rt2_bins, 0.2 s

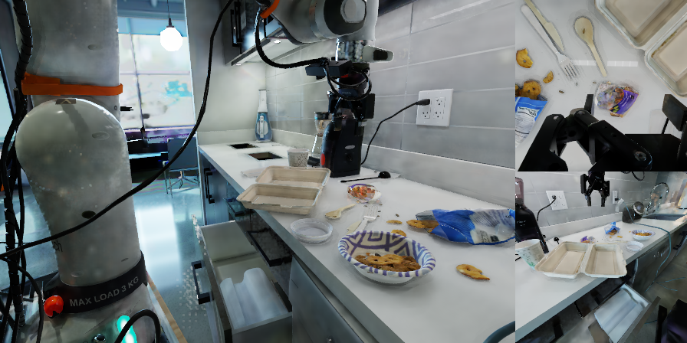R 597 3 213, 5 8 -100, 24 97 9, 76. Camera -13 -449 290, 55 80 -24, 82 -58 -4

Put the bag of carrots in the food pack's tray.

0 139 130 113 130 127 116 18
